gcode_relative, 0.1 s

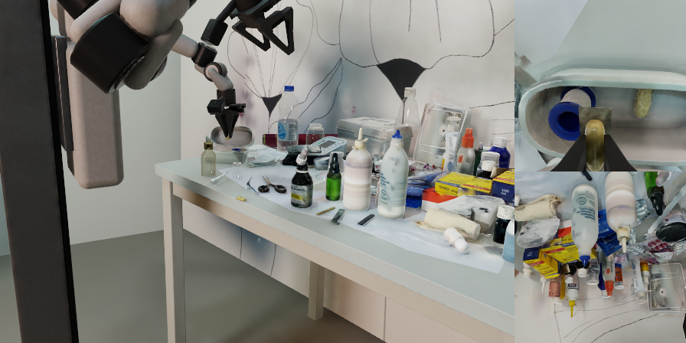R 281 -253 369, 57 1 -82, 2 100 3, 89. L 433 299 89, 1 -11 -99, -72 69 -9, 9. Camera -205 -1116 401, 45 85 -27, 89 -46 1

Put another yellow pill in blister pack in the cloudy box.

T2 G91 G1 X-1.1 Y3.3 Z-1.3 A0.0 B-0.2 C0.1 S3.6
